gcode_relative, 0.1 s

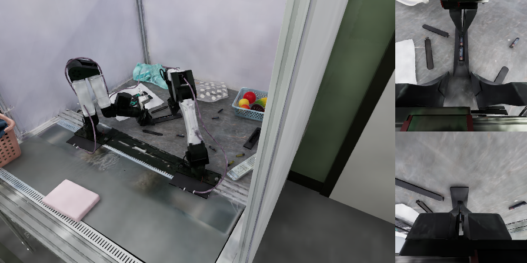R 336 5 29, 13 -13 -98, -68 -74 1, 0. L 240 100 19, 69 -62 -38, -67 -74 -1, 61. Camera -712 -644 902, 70 33 -64, 43 -90 0

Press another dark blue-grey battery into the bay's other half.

T1 G91 G1 X1.2 Y0.7 Z7.3 A0.8 B-0.8 C0.1 S0.0
T2 G91 G1 X1.0 Y0.3 Z7.1 A-0.8 B-1.1 C0.3 S62.5
